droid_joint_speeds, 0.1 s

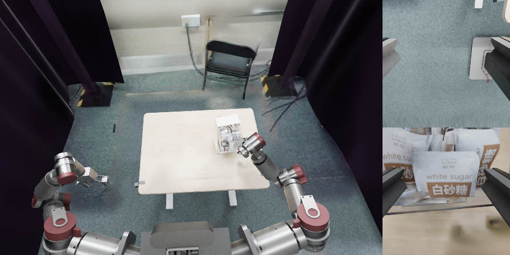R joints 154 -70 -115 -88 20 109 29, 554 -274 199, 59 -6 -80, 7 -99 12, 72. L joints 36 47 -66 -115 -79 129 -69, 318 466 219, 1 -2 -100, 2 -100 2, 82. Camera -84 -30 1398, 53 0 -85, -4 -100 -2

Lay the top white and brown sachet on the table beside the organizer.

[-0.08, -0.07, 0.14, 0.00, -0.12, -0.01, -0.09, 0.43, 0.00, 0.00, 0.00, 0.00, 0.00, 0.00, 0.00, 0.01]
